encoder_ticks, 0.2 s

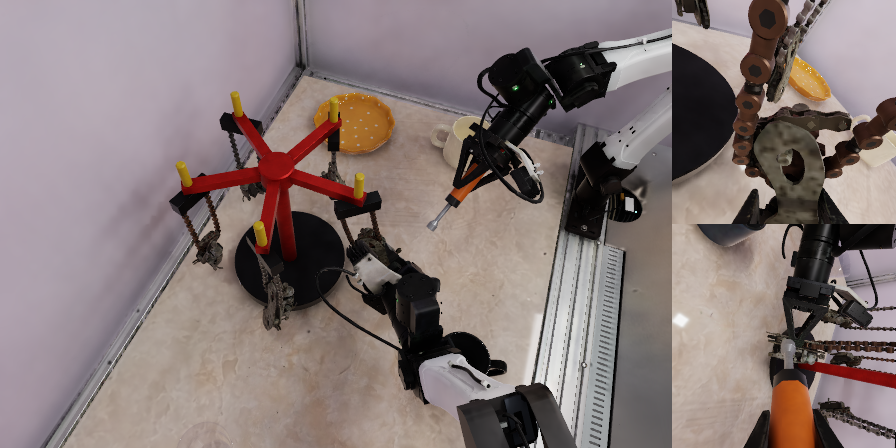R joints 32 69 56 -28 -27 -97, 256 -152 221, 33 73 -60, 48 41 77, 24. L joints -50 115 57 43 1 -36, 348 -22 117, 60 -75 -27, -53 -63 57, 35. Camera 242 413 885, 23 -50 -83, -91 -41 0
2407,2836,2681,1729,1743,950,24,1474,3360,2697,2534,2055,1644,35

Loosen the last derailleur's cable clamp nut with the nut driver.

2366,2797,2698,1677,1791,917,0,1479,3351,2702,2497,2028,1751,0
